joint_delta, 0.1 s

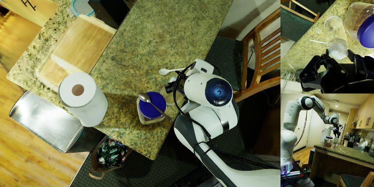R joints -5 4 1 -109 -4 136 7, 672 -54 203, 40 -7 -91, 17 99 0, 61. Camera 520 203 997, 22 -13 -97, -49 -87 0

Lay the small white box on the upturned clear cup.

R500498500503500493500461
